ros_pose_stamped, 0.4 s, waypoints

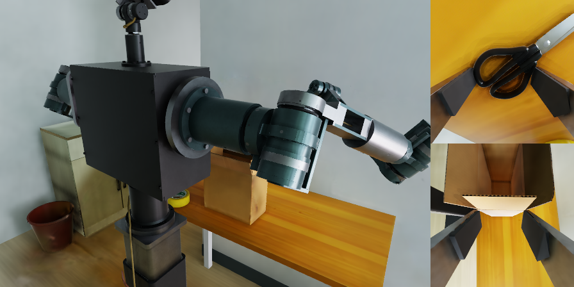R 509 -124 302, -1 49 -87, 100 1 0, 51. L 691 266 18, 0 1 -100, -53 -85 -1, 71. Base. Camera -370 -563 685, 74 58 -34, 62 -78 0
right_pose: {position: {x: 0.5094, y: -0.1237, z: 0.3022}, orientation: {x: -0.679, y: -0.689, z: -0.178, w: 0.180}}
right_gripper: {position: 0.0506}
left_pose: {position: {x: 0.6911, y: 0.2661, z: 0.0175}, orientation: {x: -0.962, y: 0.275, z: 0.002, w: 0.003}}
left_gripper: {position: 0.0705}
base: {forward: 0.0000, left: 0.0000, turn_left: 0.000}

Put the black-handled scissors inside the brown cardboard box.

right_pose: {position: {x: 0.5093, y: -0.1228, z: 0.3059}, orientation: {x: -0.679, y: -0.688, z: -0.179, w: 0.181}}
right_gripper: {position: 0.0505}
left_pose: {position: {x: 0.6897, y: 0.2662, z: 0.0189}, orientation: {x: -0.962, y: 0.274, z: 0.004, w: 0.003}}
left_gripper: {position: 0.0298}
